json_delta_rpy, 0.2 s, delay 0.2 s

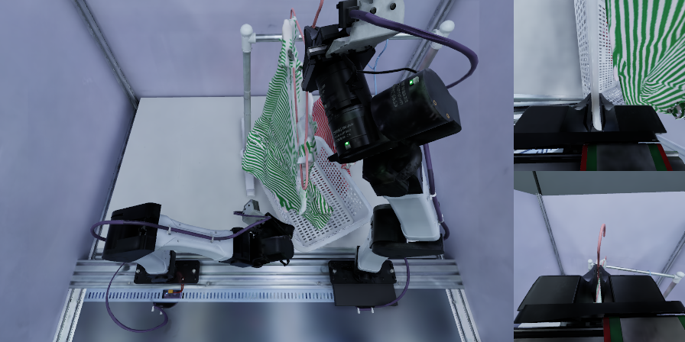R 206 -71 701, 92 23 33, 23 -97 5, 4. L 113 -75 113, 74 -40 -55, 25 -60 76, 14. Camera -175 3 951, 51 2 -86, 0 -100 -2

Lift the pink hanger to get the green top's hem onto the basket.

{"right": {"position": {"x": -0.4, "y": 0.6, "z": 0.0}, "rotation": {"roll": -0.3, "pitch": -0.1, "yaw": 0.1}, "grip": 0.00}, "left": {"grip": 0.00}}
